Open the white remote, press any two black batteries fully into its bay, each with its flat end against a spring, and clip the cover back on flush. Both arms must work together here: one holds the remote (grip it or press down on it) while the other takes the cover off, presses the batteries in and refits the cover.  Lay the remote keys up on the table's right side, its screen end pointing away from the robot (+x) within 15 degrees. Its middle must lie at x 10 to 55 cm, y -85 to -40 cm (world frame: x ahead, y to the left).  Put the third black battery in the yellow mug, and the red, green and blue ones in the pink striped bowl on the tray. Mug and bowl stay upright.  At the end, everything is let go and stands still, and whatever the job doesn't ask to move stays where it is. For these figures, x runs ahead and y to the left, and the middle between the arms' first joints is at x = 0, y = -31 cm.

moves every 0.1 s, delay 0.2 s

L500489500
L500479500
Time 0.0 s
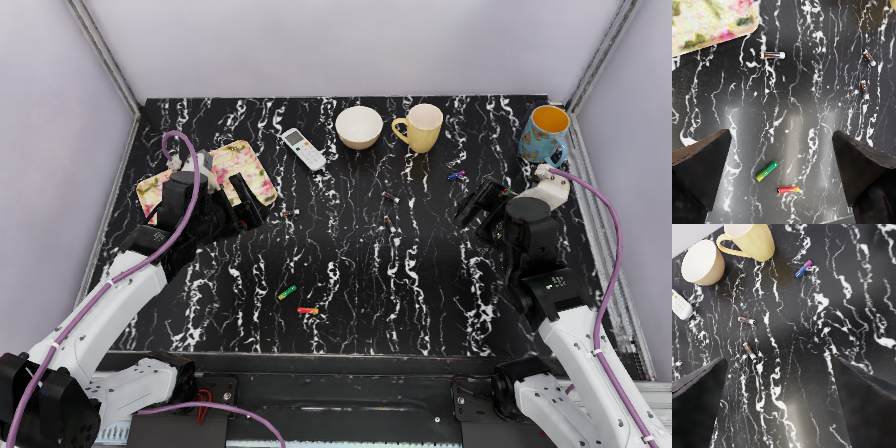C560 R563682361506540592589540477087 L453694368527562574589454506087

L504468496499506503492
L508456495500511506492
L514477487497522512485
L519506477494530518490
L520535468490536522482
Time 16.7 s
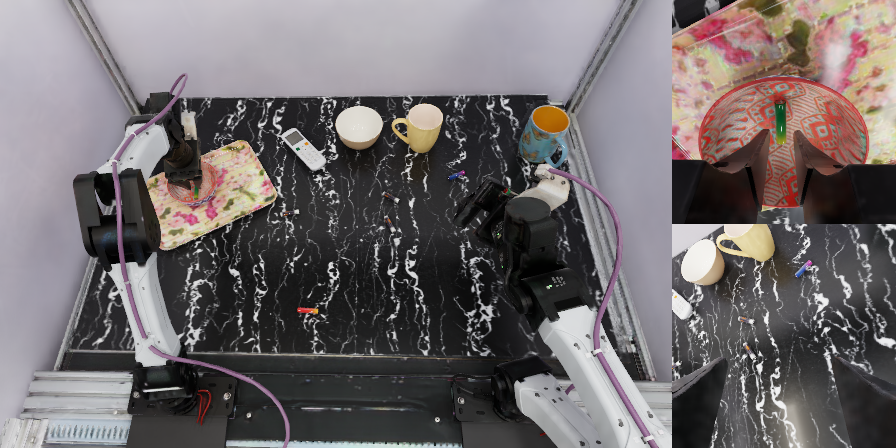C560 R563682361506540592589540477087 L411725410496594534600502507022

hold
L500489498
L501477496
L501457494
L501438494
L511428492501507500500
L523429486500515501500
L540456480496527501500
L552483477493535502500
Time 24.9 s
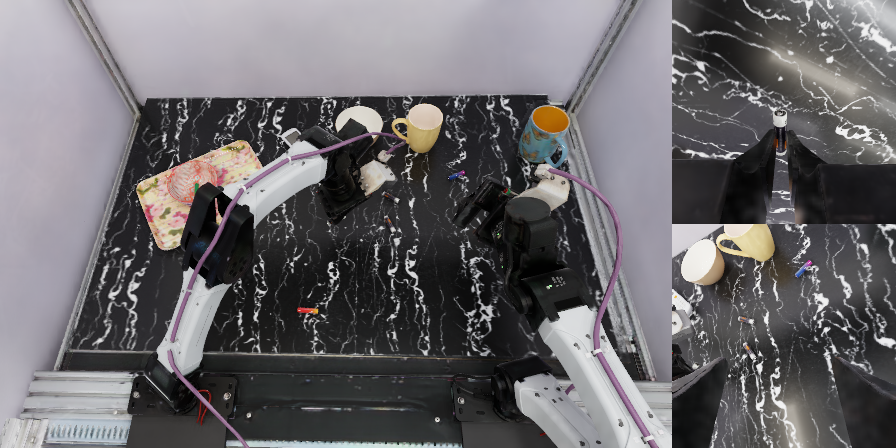C560 R563682361506540592589540477087 L501722378520597510547500412010

L504523501502485502491
L500517505503490501491
L501512507504493500491
L501509506504495500491
L501504506504496500491
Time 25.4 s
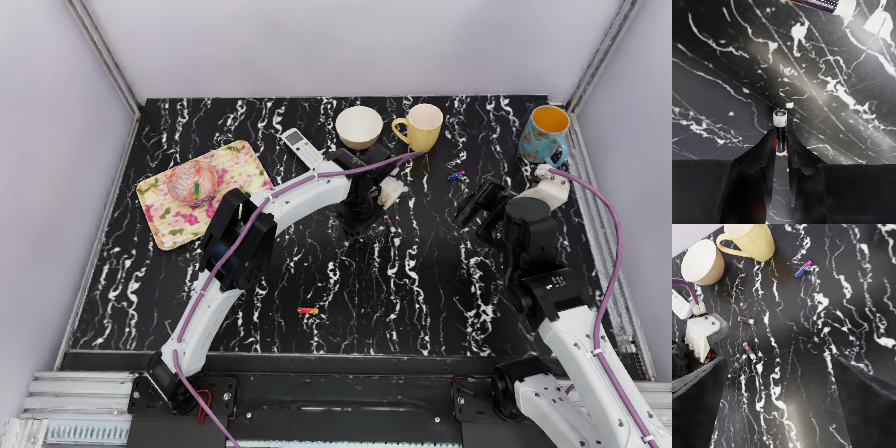C560 R563682361506540592589540477087 L505733374516598510561498421010

L501499506503496501491
L501499506503497501491
L501499506503497501491
L501499506503497501491
L501499506503497501491
L501499506503497501515
L501499506503498501515
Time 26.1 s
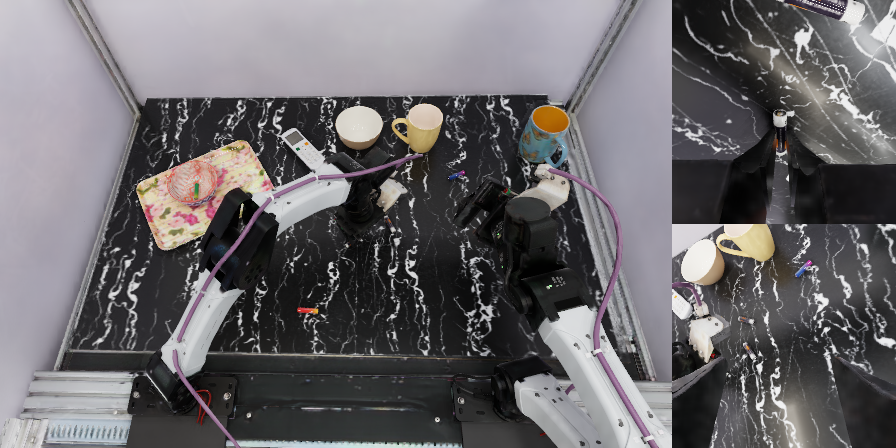C560 R563682361506540592589540477087 L505734375516598511563499422010

L501499505503499501514
L500499502
hold
hold
hold
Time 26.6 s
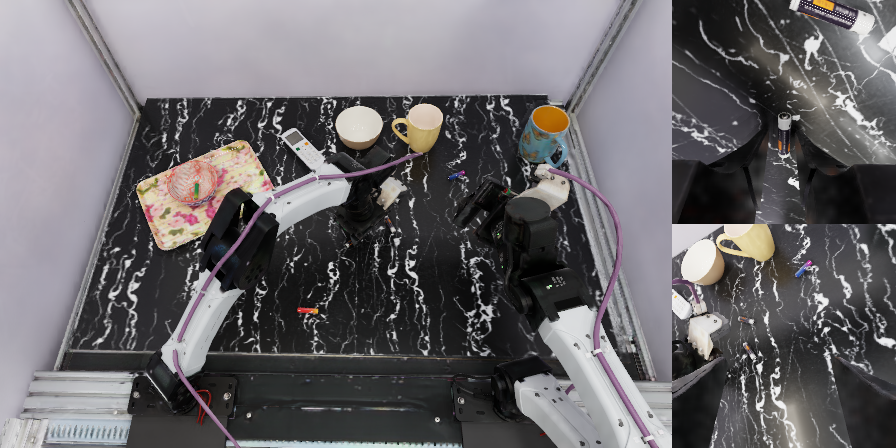C560 R563682361506540592589540477087 L505734376515598514564501423024

hold
hold
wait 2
L500487500
L500475500
L499454497499501499500
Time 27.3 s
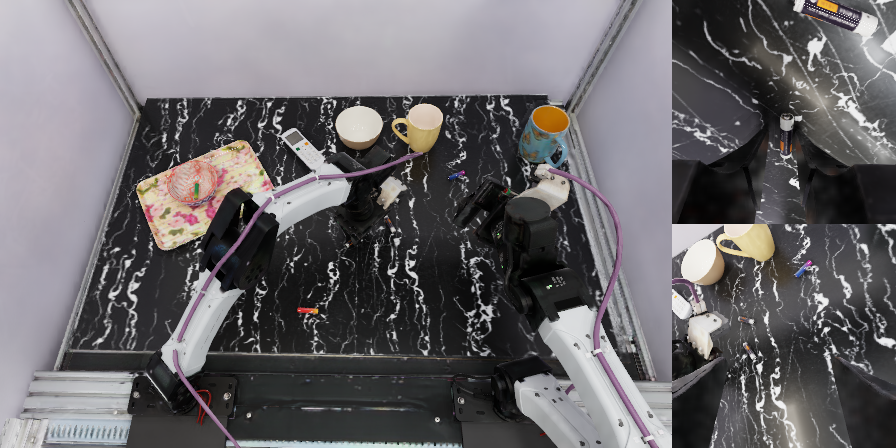C560 R563682361506540592589540477087 L505734377515598515565502424024

L497436491498503499500
L486430470497512499500
L475429450497520498500
L462440427497530497500
L459448414498538494500
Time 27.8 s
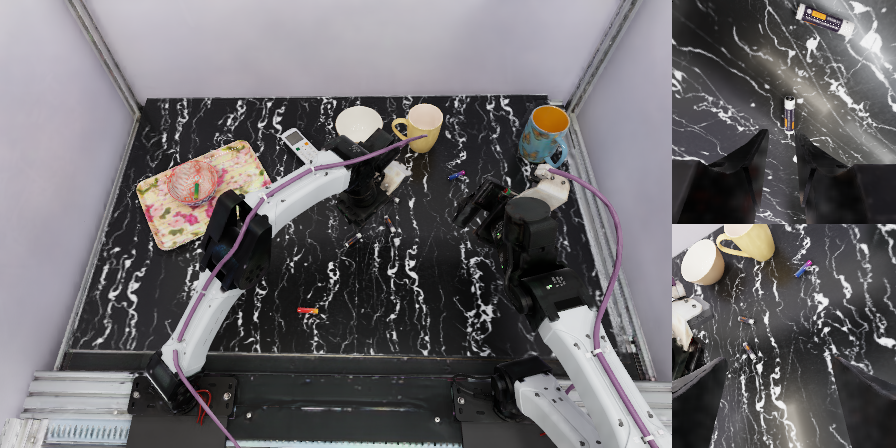C560 R563682361506540592589540477087 L504720376515597516561504421024

L463470412499543490500
L469490416500545488500
L473514425501543487500
L477527430501541487500
L489534451502531487500
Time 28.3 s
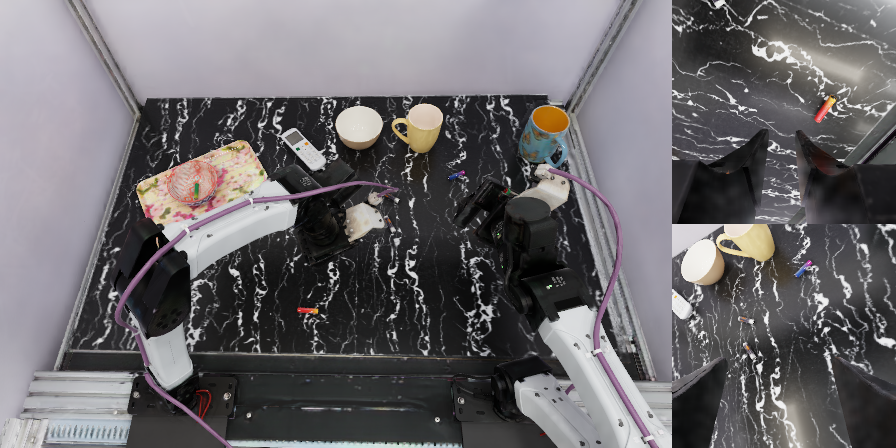C560 R563682361506540592589540477087 L482713343522597504516500401024

L500535471501522487500
L510529489501513488500
L513525495501508490500
L512515495500506492500
L509508494498504493500
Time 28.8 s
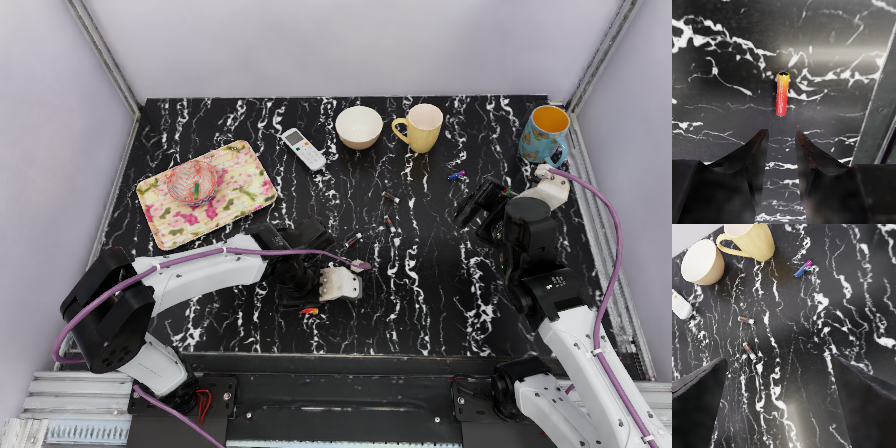C560 R563682361506540592589540477087 L478726334528596501496502400024

L506503492497504495500
L504501490496503496500
L502501488495503497500
L501501488495503497500
L500501488496503497500
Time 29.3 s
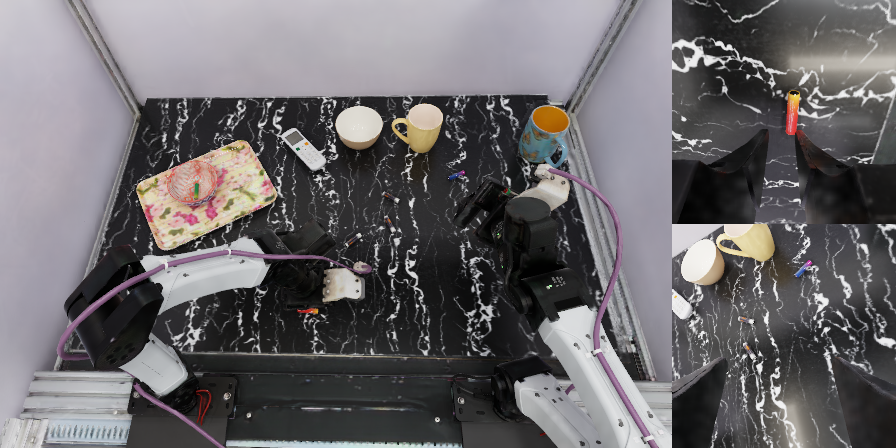C560 R563682361506540592589540477087 L480728336531595503495504400024

L499500491497502498500
L500498495
L502495499
L502495501
L501497501
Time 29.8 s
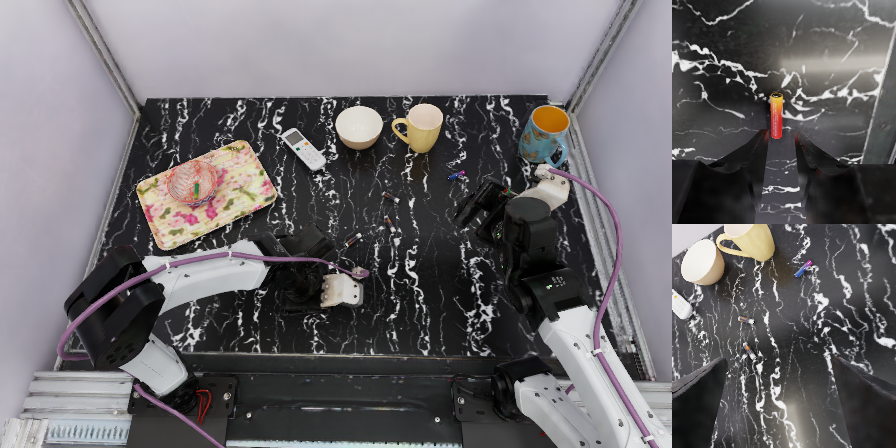C560 R563682361506540592589540477087 L480729333533594497492500400024

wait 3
L501502502
L503504504501501500500
L503504504
L502504504
L501508503
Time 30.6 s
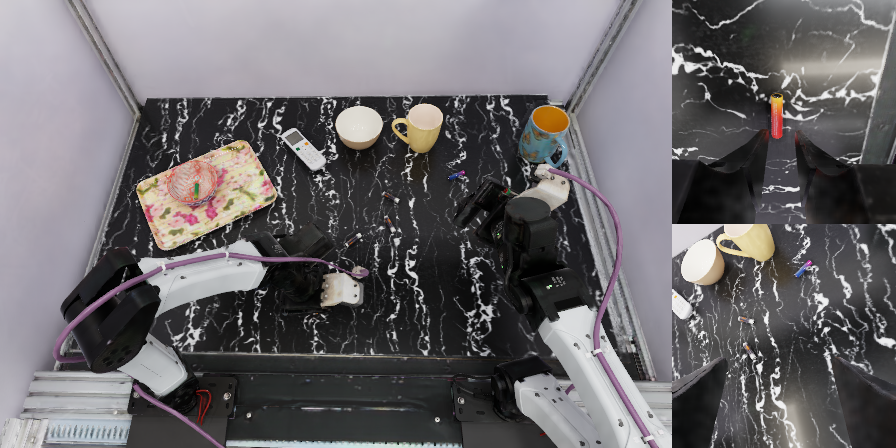C560 R563682361506540592589540477087 L480728333534594498492501400024

L501511502
L500515502
L499519501
L498521500
L499521500
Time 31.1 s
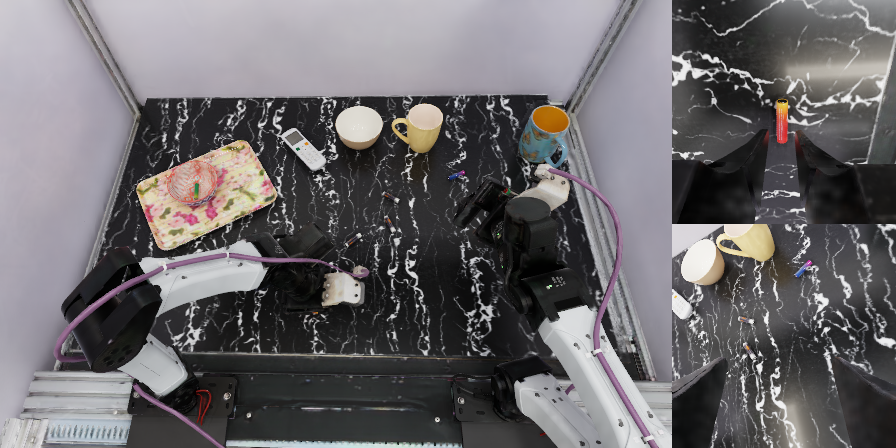C560 R563682361506540592589540477087 L481730333535594499491502400024

L499516501
L499512501
L499509501
L499508500
L498508500
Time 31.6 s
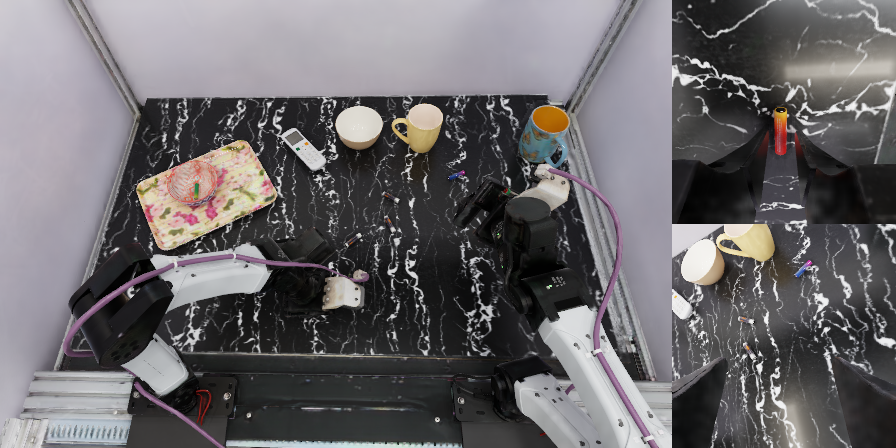C560 R563682361506540592589540477087 L481733334535594499491502400024

L497508499
L497508499499500502476
L498505499499500502476
L499502501500500501485
L498502503501500501491
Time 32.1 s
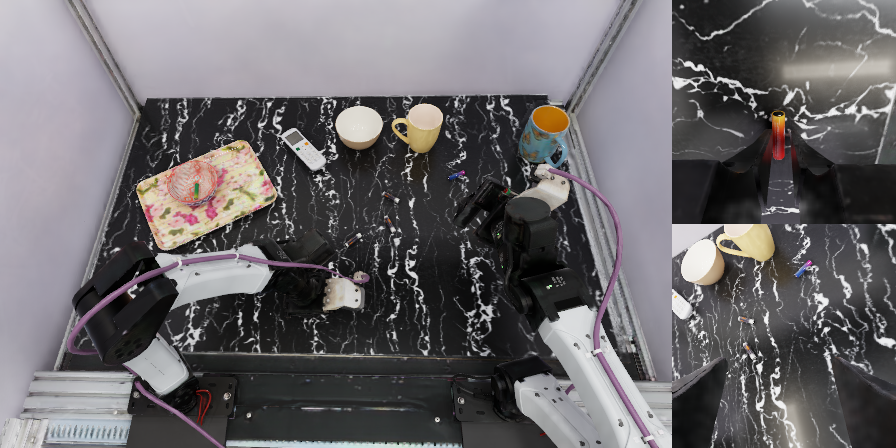C560 R563682361506540592589540477087 L481734333535594497491500400010

L498502503501500501491
L499502503501500501491
L499502502
L499502502
L499502502
L499502502
L499502502
L499502502
L499502502
L499502502
L499502503
L499502503
L499502503
L499502502
L499502502
L499491502
L499479502
L494459508501496502491
L489439513500492501491
L475431530501481500491
L457433543501470499491
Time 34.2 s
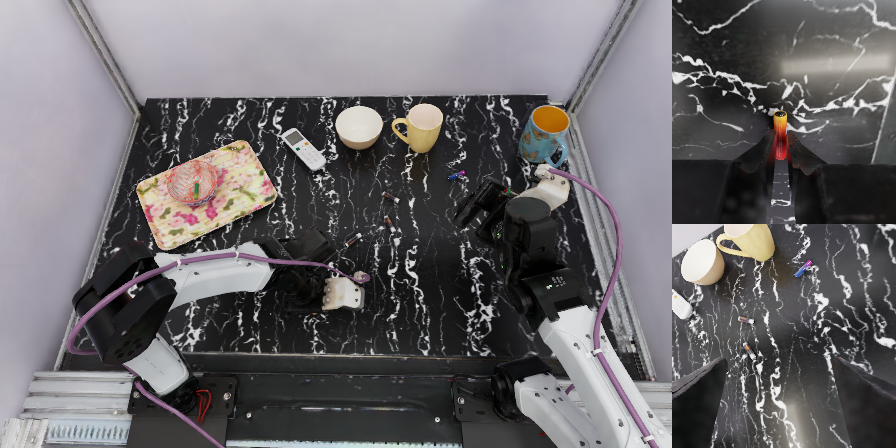C560 R563682361506540592589540477087 L481727335533594499493501400010

L441445550499462501491
L435454549496459502491
L437458548496459502491
L439460549497458501491
L439467550497457501491
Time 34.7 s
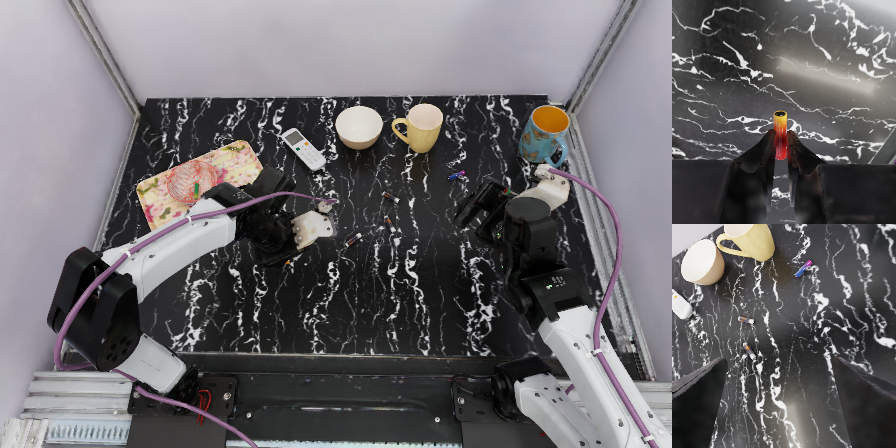C560 R563682361506540592589540477087 L463710357531594514533504406010

L438472549496456500491
L438475551497455499491
L438477552498454499491
L438481552499453498491
L437483553500452498491
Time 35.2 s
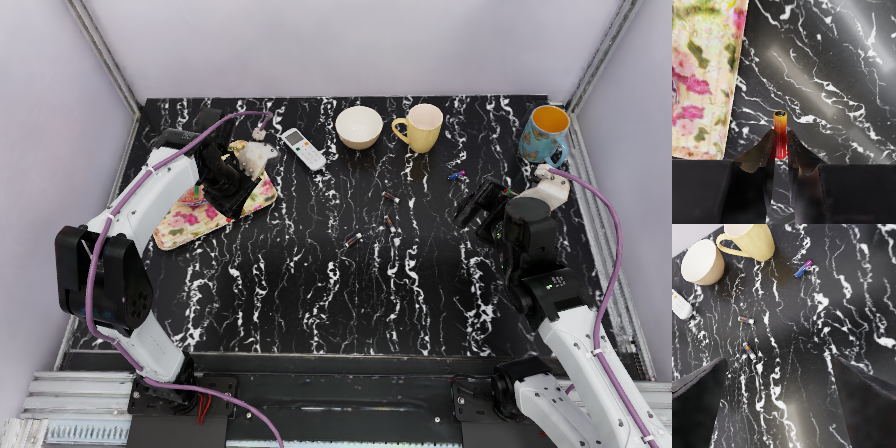C560 R563682361506540592589540477087 L440703381519595526576503435010

L437487553501452498491
L436490553501451498491
L445498544501456498491
L453505535501461498491
L471512516500473498491
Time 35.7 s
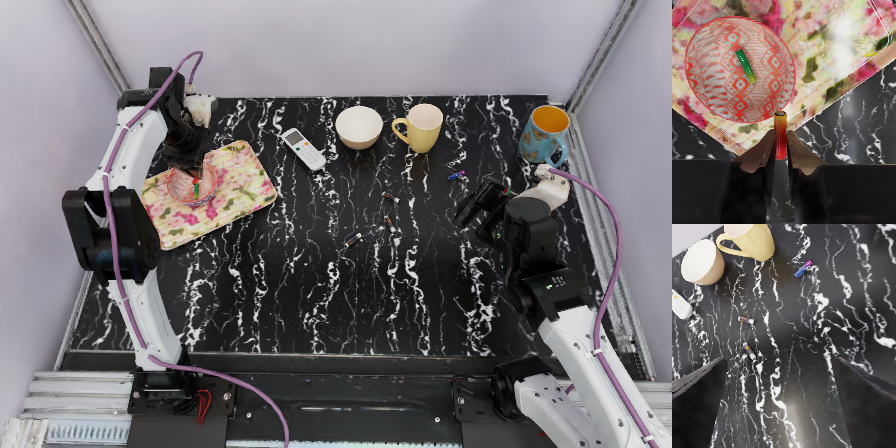C560 R563682361506540592589540477087 L415704408501594534599503489010

L486515505501483499491
L494505500502490499491
L497497501504494500491
L497486504505495500491
L496483504506496500491
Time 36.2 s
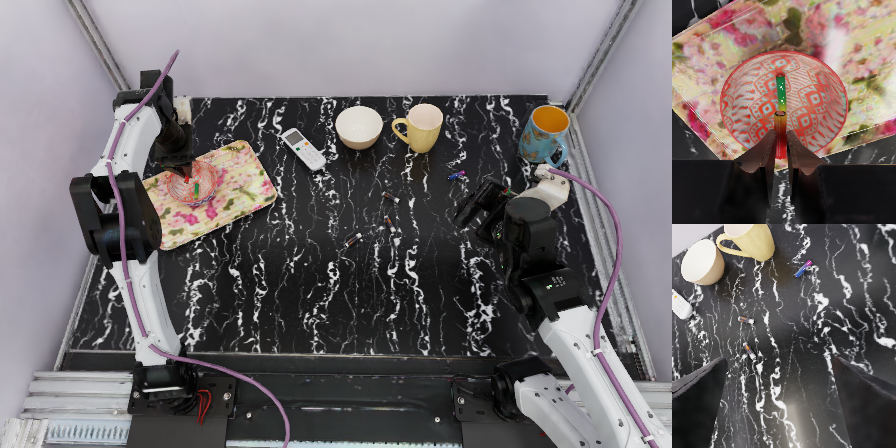C560 R563682361506540592589540477087 L411713409497595530600501504010

L497484502504496500491
L497484501504496500491
L497484500504497500491
L497485500504498500491
L497485501504498500491
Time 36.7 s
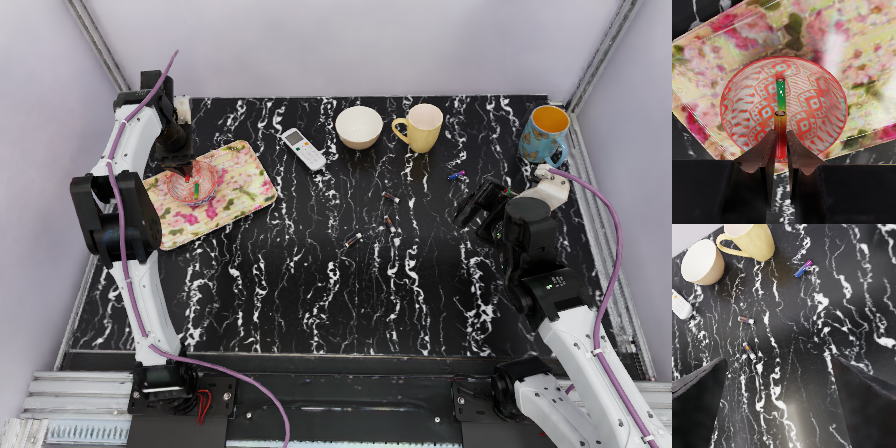C560 R563682361506540592589540477087 L411712410497595532600501507010

L497489500
L498496500
L499502500
L500504500
L501504500
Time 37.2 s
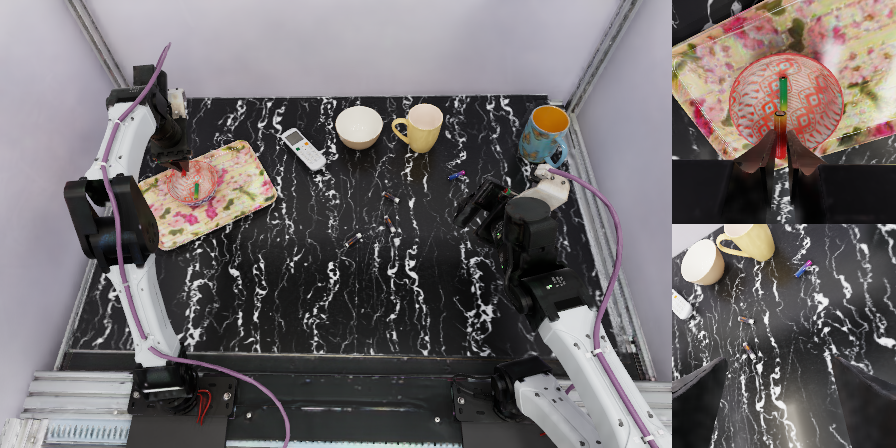C560 R563682361506540592589540477087 L410708410496593535600501509010

L501504500
L501504500
L501504500
L500504500
L501504500
L501504500
L501512499
L501520499498501500491
L502527499
L502527501
L502528504
L502528504
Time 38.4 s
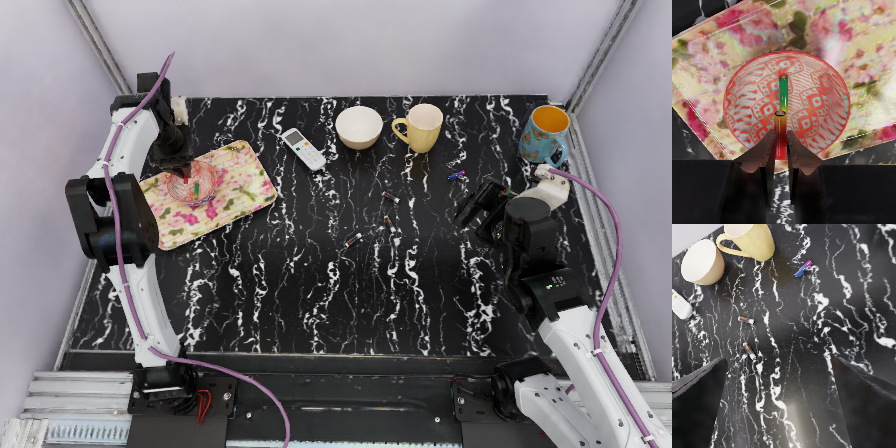C560 R563682361506540592589540477087 L410714409496594533600501509010

L503527506
L503527506501502501491
L503521506
L503514505
L503509504
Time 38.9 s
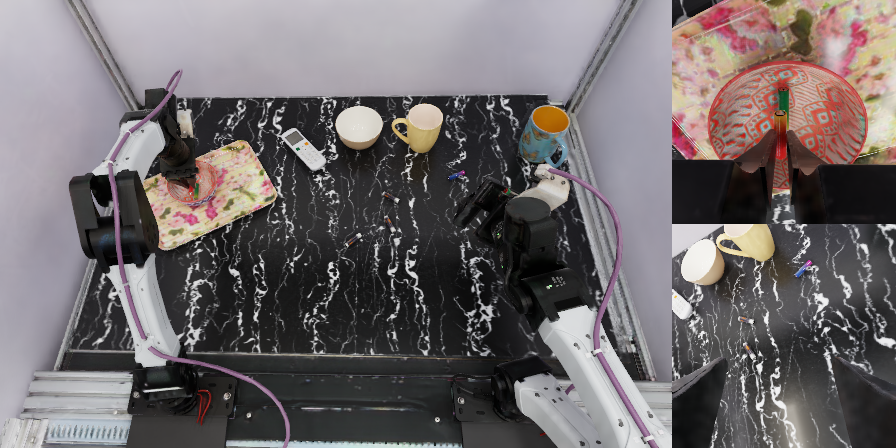C560 R563682361506540592589540477087 L410724409496594534600501509010

L503506502
L503506501499501501514
L503506500499501501513
L503506500499501500512
L502505499
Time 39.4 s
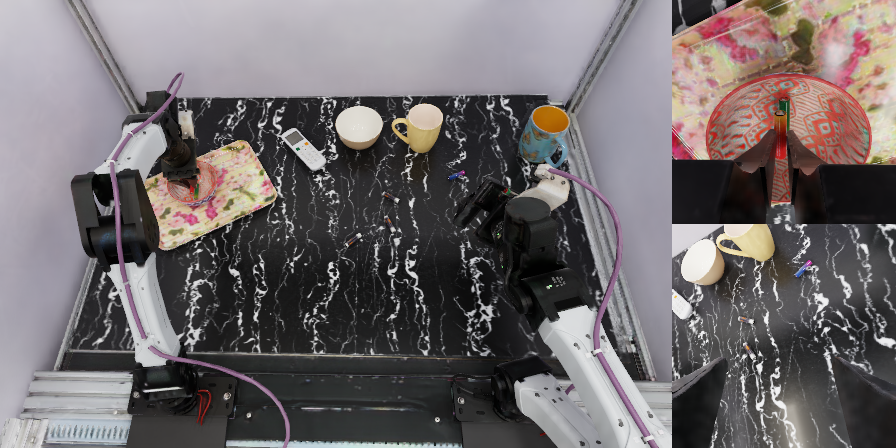C560 R563682361506540592589540477087 L410724410495594535600502509021

L502504499
L502501500
L502500500
L502499501
L502499500
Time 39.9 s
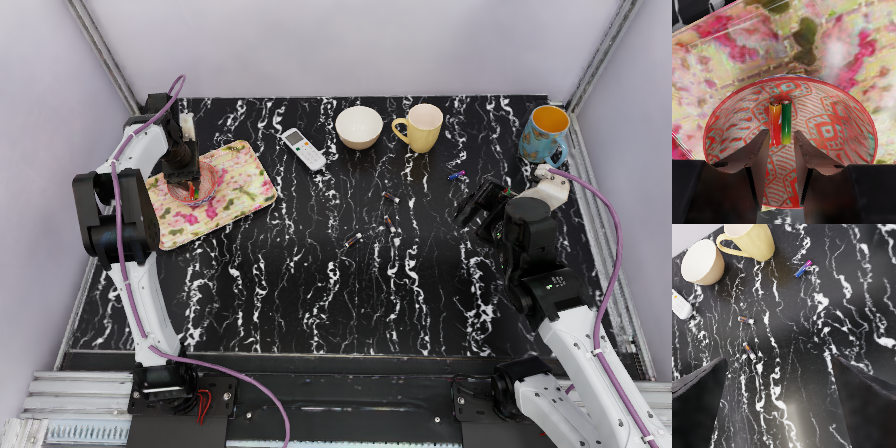C560 R563682361506540592589540477087 L410726410495594534600502509022

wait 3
R500489500 L500489499
R500479500 L500479498
R501465510497502502500 L500464496
R502453520494504504500 L500450495
R503476541485509507500 L500437496
R505509556476514511500 L500432494
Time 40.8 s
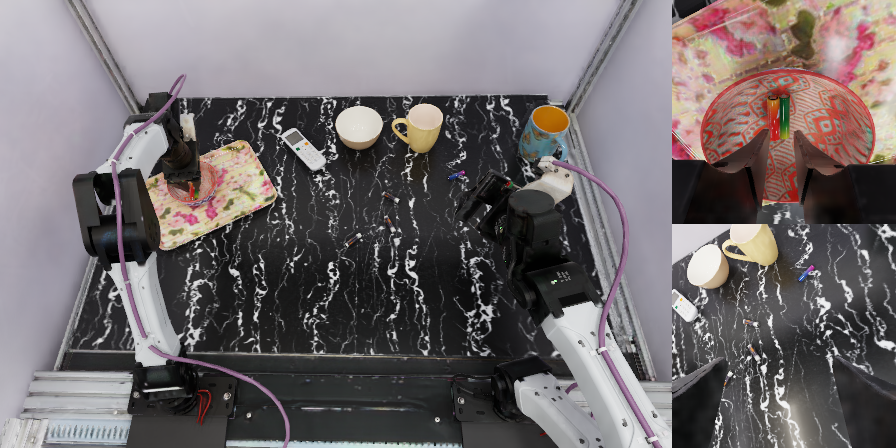C560 R563672363507539592588541476087 L410723409496595532600502508022

R507541562470517513500 L501433491
R507554561468519514500 L501437488
R507550556472520514485 L501452488
R506539555477522514485 L501465488
R506542554479523513473 L501475489
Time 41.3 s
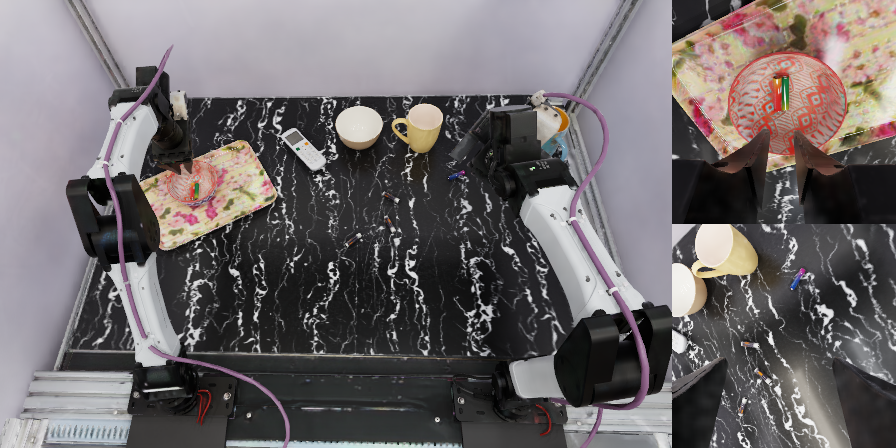C560 R566685392517571569574537444078 L410707409495594533600502508022

R507550551477524512484 L500477492
R508558543476523510473 L500477495
R508560536476522508483 L500477498503500501500
R508560519479518506473 L500481500504500501500
R507559506481514504484 L500489501
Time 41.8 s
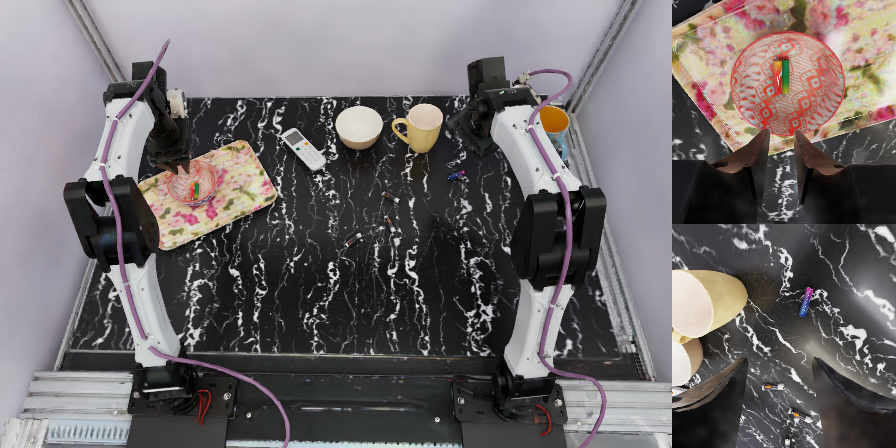C560 R568705417521586546553529420040 L411702407496594532600502508022

R506554492484510502489
R505546491488507501500 L500507500
R505536492491504500500 L500509500
R505530493493503500500 L500509500
R505522494495503500500 L500509500
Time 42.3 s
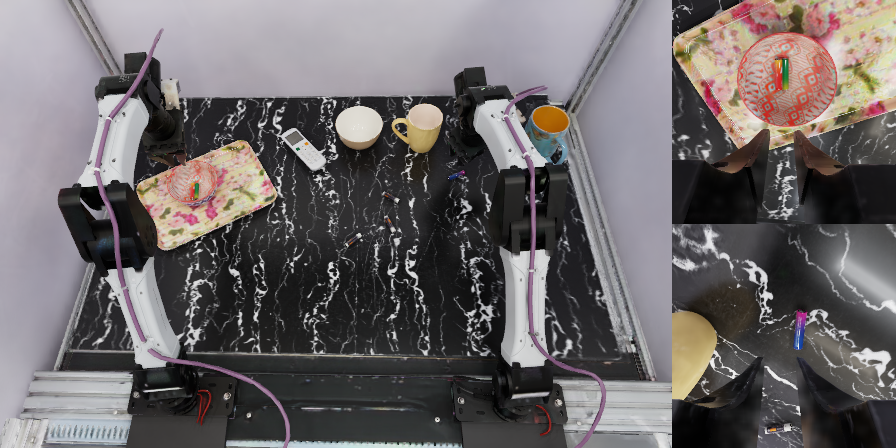C560 R568723418522593531546518413026 L411698407495593535600502508022

R505516494496503500500 L500508500
R505511494496503500500 L500508500
R505509494496502500500 L500508500
R505509493496502500500 L500508500
R505508493496502500500 L500507500
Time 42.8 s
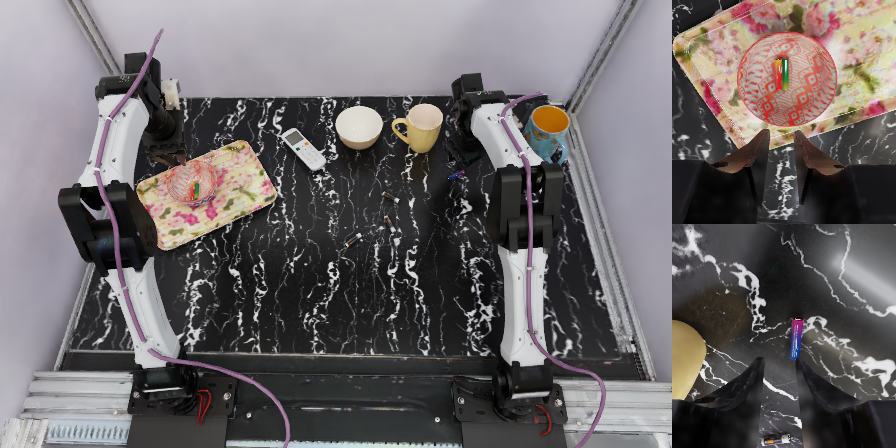C560 R568726419522593529545517412026 L411699407495594535600502508022

R504507494497502500500 L500505501
R503506494497502500500 L500503502
R502505494497501500500 L500501503
R500504494 L500499502
R500503495 L500499502
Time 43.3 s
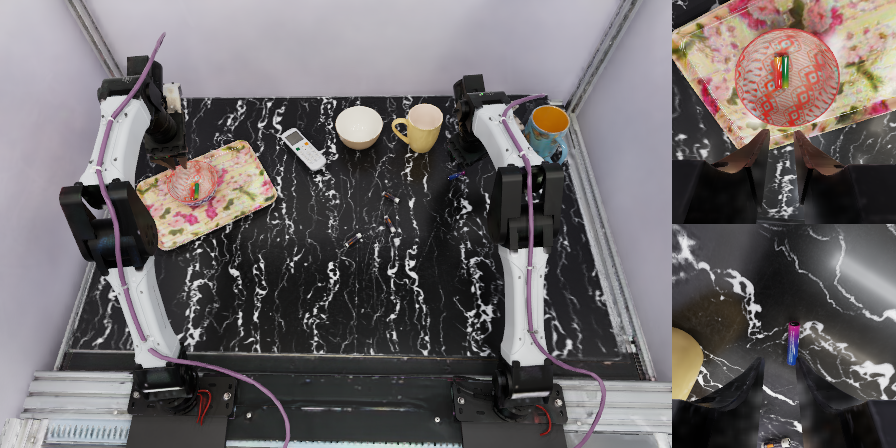C560 R569728418523593528543516411026 L411701407495594533600502508022

R500502496
hold
hold
R500498501
R500497502
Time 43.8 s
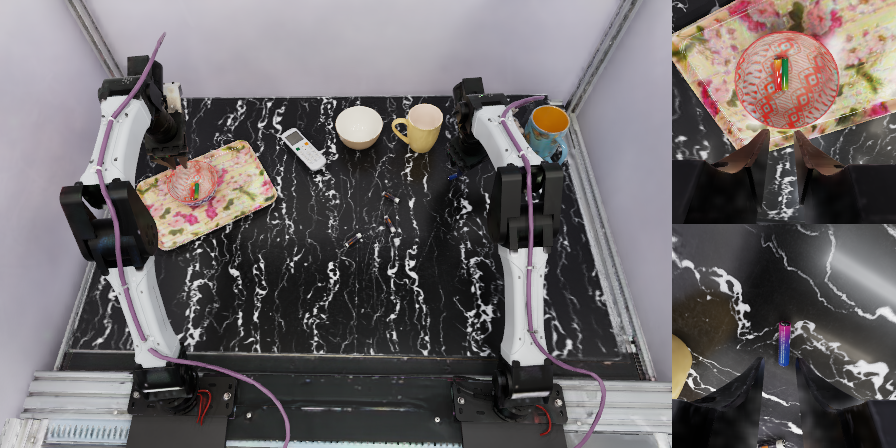C560 R569729416523594526543514411026 L411701407495594534600502508022

R500497502
R500497502
R500497502
R500497502
R500497502
R502500500501501500500
R503502499502503500500
R503502499502503500500
R503500500502502500500
R502497505504502500500
R501499507505501500500
R501503506505501500500
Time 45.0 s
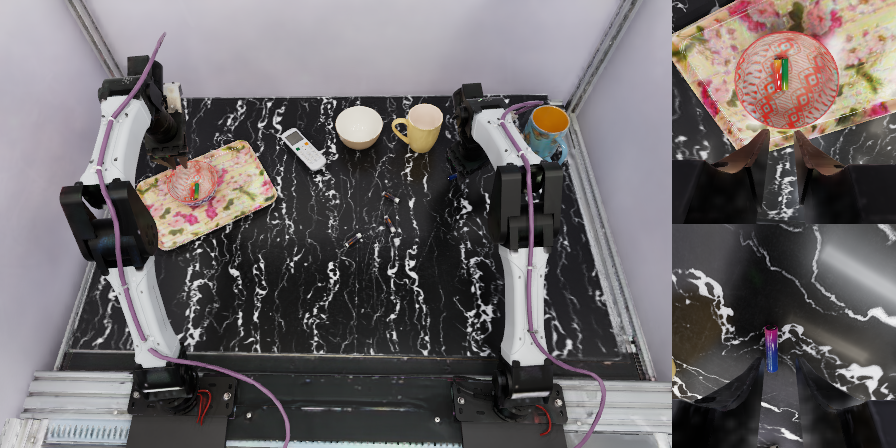C560 R570732415523595523542512410026 L411701407495594534600502508022

R501507504504501500500
R501506505504501500500
R501506507504501500500
R501506506504501500500
R501506506504501500500
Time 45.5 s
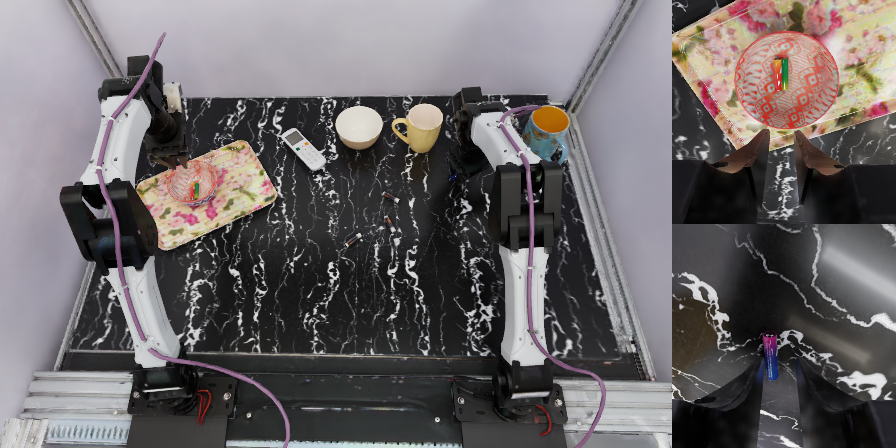C560 R570734414523595523542512410026 L411701407495594534600502508022

R501506506504501500500
R501506506504501500500
R501506506504501500500
R501506507504501500500
R501506506503501500474
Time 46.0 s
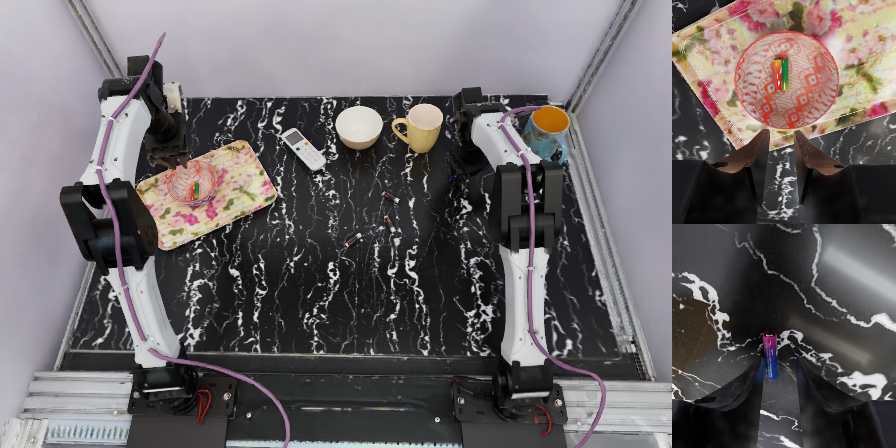C560 R570734414523594524542513410026 L411701407495594534600502508022

R501506506503501500474
R501505506503501500483
R501505503502501500492
R501505502501501500492
R501505502501501500492
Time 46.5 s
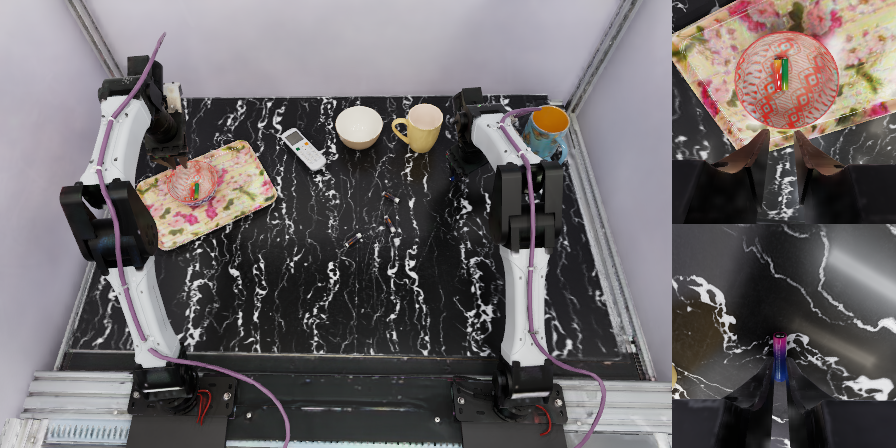C560 R570734416523594526541515410009 L411701407495594534600502508022

R501505502
R501505502
R501505501
R501505501
R501505501
R501505501
R501505501
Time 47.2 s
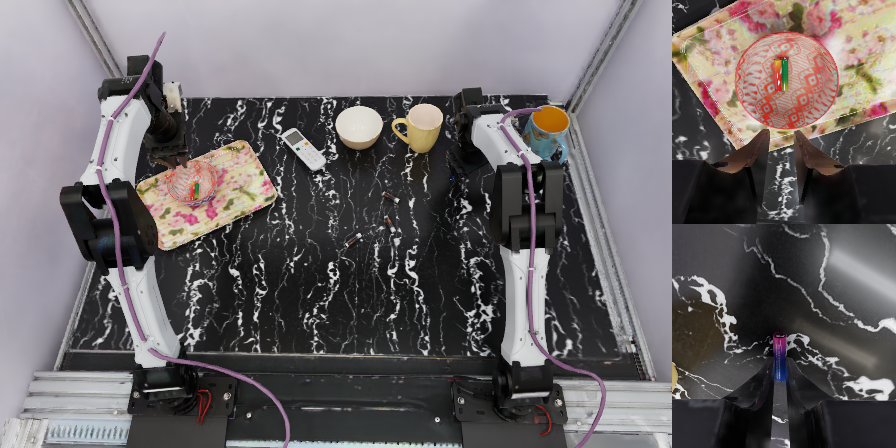C560 R570734416523594526541515410009 L411701407495594534600502508022

R501505501
R501505501
R501505501
R501505501
R501505501
R501505501
R501495501
R501484500
R494466497500499500492
R486449493500498500492
R464449482500494500492
R444456470500490500492
R424466458500486499492
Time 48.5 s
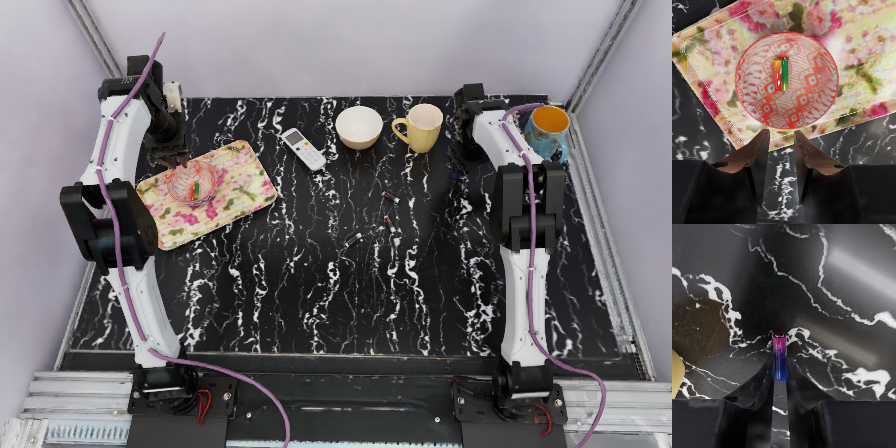C560 R568729415522594526541515410009 L411701407495594534600502508022

R416471453500485499492
R420474456502486499492
R427477460503488500492
R431478463504489500492
R430477464505490500492
